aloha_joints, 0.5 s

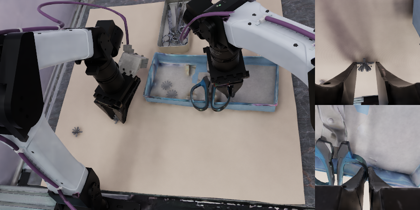R joints 48 141 127 -66 7 31, 326 59 44, 18 5 -98, 29 -96 0, 8. L joints 3 98 55 -46 0 18, 244 330 16, -1 0 -100, -26 -97 0, 28. Camera -82 -29 703, 45 32 -84, 24 -94 -23
[0.058, 1.719, 0.967, -0.794, -0.007, 0.319, 0.32, 0.833, 2.458, 2.218, -1.156, 0.115, 0.546, 0.09]

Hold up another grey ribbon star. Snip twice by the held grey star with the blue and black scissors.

[0.010, 1.658, 1.118, -1.020, -0.012, 0.228, 0.31, 0.833, 2.458, 2.218, -1.156, 0.115, 0.546, 0.00]
